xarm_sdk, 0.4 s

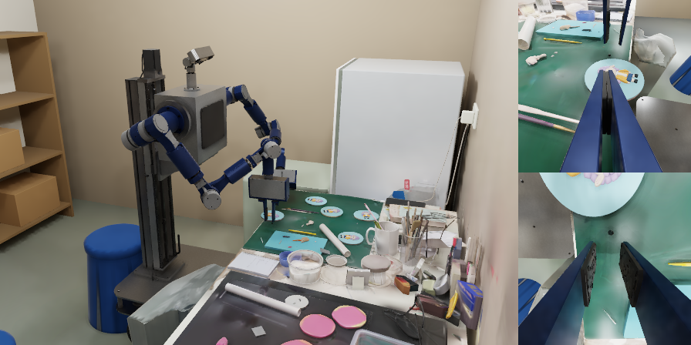R 363 -76 36, 3 2 -100, 100 2 3, 23. L 347 69 46, 21 -88 -43, -97 -23 -1, 0. Camera 902 -1676 845, -32 88 -34, 94 34 0
right.set_servo_cartesian([363.4, -76.0, 36.3, 178.2, -1.3, 91.3])
right.set_gripper_position(225)
left.set_servo_cartesian([346.8, 68.6, 45.7, -178.4, -64.8, -78.1])
left.set_gripper_position(0)

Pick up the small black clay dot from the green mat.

right.set_servo_cartesian([363.8, -67.4, 32.7, 178.7, -0.6, 92.7])
right.set_gripper_position(214)
left.set_servo_cartesian([346.4, 63.2, 42.2, -179.6, -64.9, -78.2])
